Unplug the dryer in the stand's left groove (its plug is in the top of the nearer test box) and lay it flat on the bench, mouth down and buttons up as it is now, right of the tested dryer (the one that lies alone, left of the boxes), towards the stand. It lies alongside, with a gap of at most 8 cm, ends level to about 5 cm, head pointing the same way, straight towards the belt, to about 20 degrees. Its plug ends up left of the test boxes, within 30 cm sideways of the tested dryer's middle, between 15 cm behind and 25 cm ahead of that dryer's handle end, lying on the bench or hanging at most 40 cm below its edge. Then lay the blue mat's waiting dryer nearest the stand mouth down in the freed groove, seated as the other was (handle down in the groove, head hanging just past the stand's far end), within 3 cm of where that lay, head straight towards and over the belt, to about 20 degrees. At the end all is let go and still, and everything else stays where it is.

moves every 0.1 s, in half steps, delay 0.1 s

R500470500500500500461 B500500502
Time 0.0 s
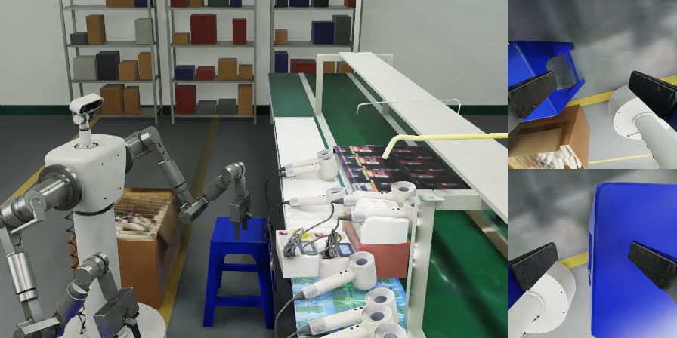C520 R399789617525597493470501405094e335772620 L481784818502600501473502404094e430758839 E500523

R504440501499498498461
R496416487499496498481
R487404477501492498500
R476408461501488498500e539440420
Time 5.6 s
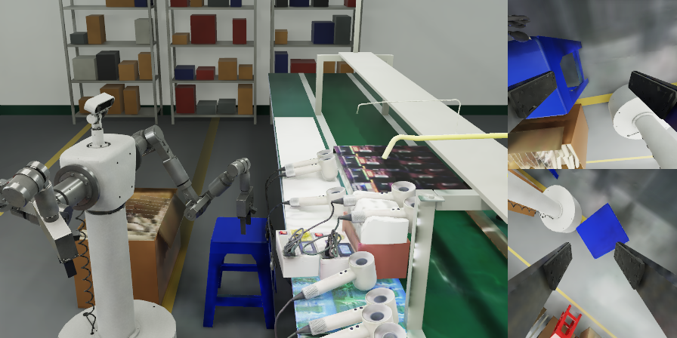C520 R377686571501595531560524424055e309638568 L486784834502600501482502402094e433758850 E500523

B517508519
B517508519
B517509520
B517509520
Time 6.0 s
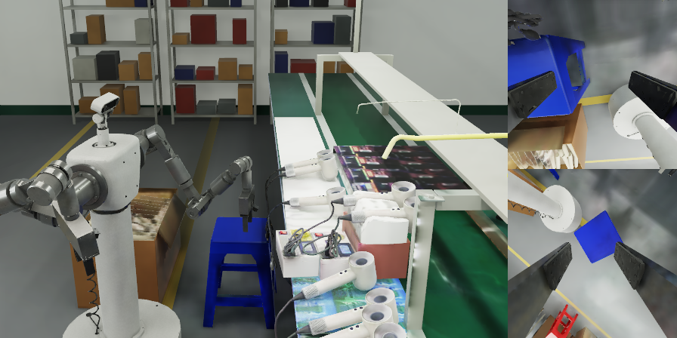C520 R389686574500595531563524426055e320638567 L488784840502600501485502401094e434758854 E500523

B517509520
B517509519
B517509519
B517508519
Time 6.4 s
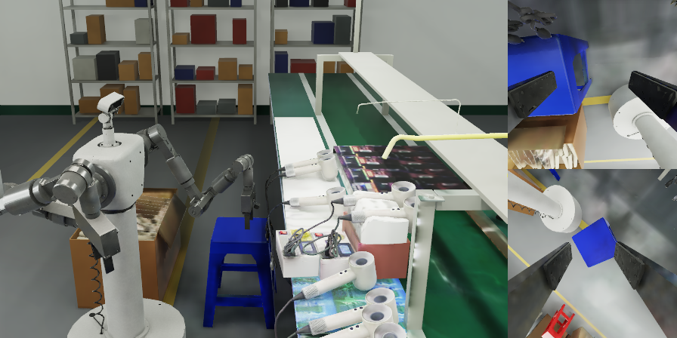C520 R400686577499595531566524429055e332638568 L489784846502600501489502401094e435758859 E500523

B517508519
B517508520
B517509520
B517509519
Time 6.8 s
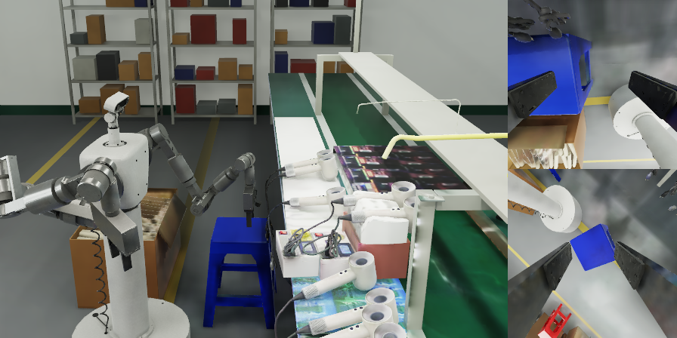C520 R411686580497595531568524431055e344638569 L491784853502600502493502400094e436758863 E500523

B517509519
B517509519
B517508519
B517508520
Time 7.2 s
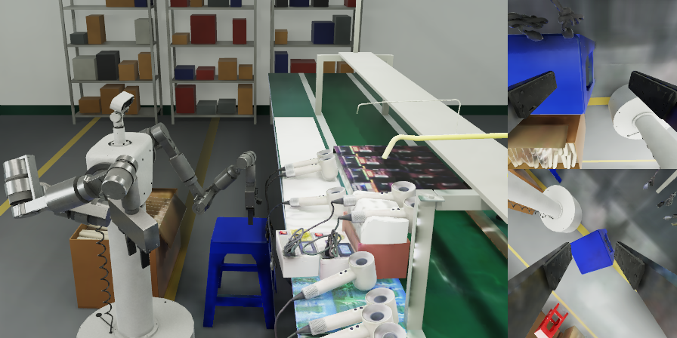C520 R423686584496595531571524434055e355638570 L492784859502600502496502400094e437758867 E500523

B517508520
B517509519
B517509519
B517509519
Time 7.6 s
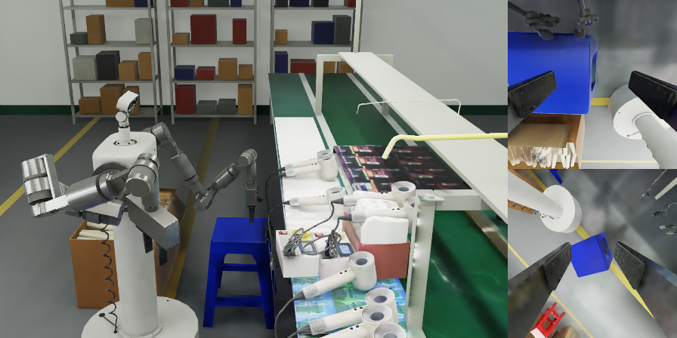C520 R434686588495595530573524436055e367638572 L493784866502600502500502400094e437758872 E500523

B517509519
B517508519
B517508519
B517508520
